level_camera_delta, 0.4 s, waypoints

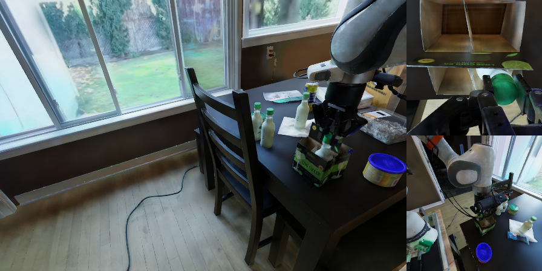R 327 335 459, 0 100 0, 39 0 -92, 26. Camera 494, -4 54 84, 100 8 0

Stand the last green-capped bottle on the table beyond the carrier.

R500351498500500500488
